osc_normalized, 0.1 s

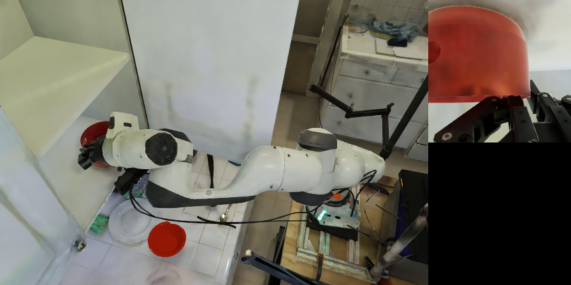R 744 397 558, 84 -20 -51, 22 97 -1, 8. Camera 229 827 1214, 21 -64 -74, -95 -31 0

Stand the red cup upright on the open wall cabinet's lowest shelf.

[0.003, 0.002, 0.000, -0.004, -0.001, 0.004, 0.91]
